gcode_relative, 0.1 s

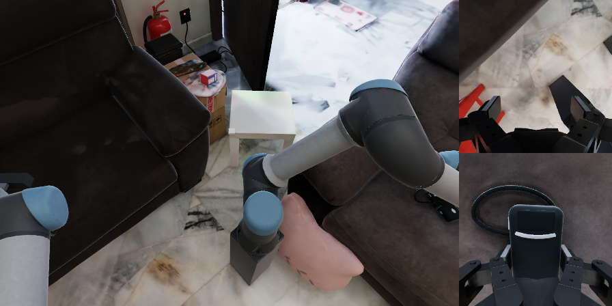R -383 -837 498, -6 3 -100, -42 -91 0, 54. L 323 251 761, -1 0 -100, -66 -75 1, 85. Camera -173 40 1434, 43 -38 -82, -67 -75 0

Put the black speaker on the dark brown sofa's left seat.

T1 G91 G1 X0.0 Y0.0 Z0.0 A0.0 B0.0 C0.0 S20.6
